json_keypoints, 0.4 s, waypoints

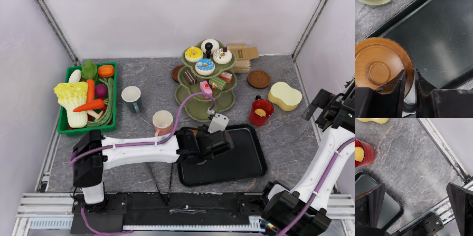R 206 -455 253, 54 -38 -75, -58 -81 -1, 92. L 183 -84 148, 66 -24 -71, -44 -89 -10, 12. Camera -167 -26 940, 50 5 -86, 2 -100 -5
{"right": {"points": [141.6, -409.4, 343.3, 238.9, -409.6, 253.5, 173.4, -500.5, 252.6]}, "left": {"points": [103.9, -55.0, 233.4, 176.0, -98.2, 146.2, 190.0, -69.3, 149.5]}}

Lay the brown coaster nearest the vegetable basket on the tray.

{"right": {"points": [141.6, -409.3, 343.4, 239.1, -409.3, 253.6, 173.3, -500.6, 252.7]}, "left": {"points": [84.1, -89.0, 175.7, 162.2, -121.9, 90.1, 170.3, -103.9, 93.0]}}
